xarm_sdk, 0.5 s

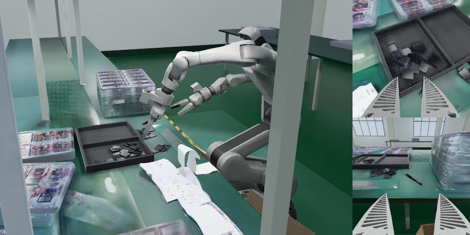R 329 -270 55, 91 -2 -40, -2 -100 2, 119. L 647 166 114, 40 -19 -90, -42 -91 0, 59. Camera 1070 1745 794, -33 -88 -34, -94 35 0
right.set_servo_cartesian([328.9, -270.2, 55.0, 177.8, -66.2, 0.8])
right.set_gripper_position(844)
left.set_servo_cartesian([647.2, 166.2, 114.4, 179.9, -25.9, -25.0])
left.set_gripper_position(416)

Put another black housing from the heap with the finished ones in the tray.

right.set_gripper_position(849)
left.set_servo_cartesian([632.3, 169.4, 137.4, 180.0, -26.3, -25.0])
left.set_gripper_position(423)
